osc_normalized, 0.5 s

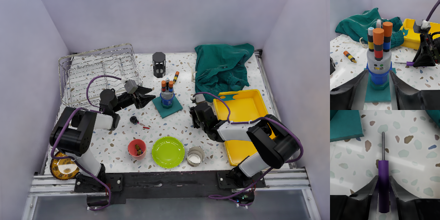R 301 -133 25, 76 21 -62, 28 -96 3, 17. L 351 73 173, 44 -90 6, -90 -44 2, 31. Camera -178 23 961, 49 -1 -87, -3 -100 0

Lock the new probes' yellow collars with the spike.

[0.038, 0.023, 0.151, -0.189, 0.164, 0.457, 1.00, 0.030, 0.168, 0.115, 0.054, -0.040, -0.008, 0.26]
